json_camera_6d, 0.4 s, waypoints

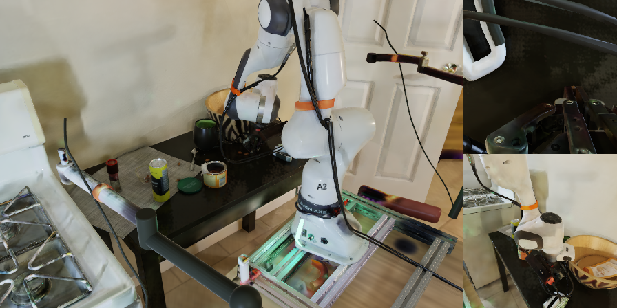R 87 -1 1615, -11 77 63, -78 32 -53, 8. Camera 859, 0 -85 -52
{"arm": {"position": [0.087, -0.001, 1.615], "rotation": [0.613, 0.548, -0.569, -0.783, 0.324, -0.531], "gripper": 0.008}}

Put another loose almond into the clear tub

{"arm": {"position": [0.087, -0.002, 1.615], "rotation": [0.612, 0.553, -0.566, -0.783, 0.322, -0.533], "gripper": 0.000}}
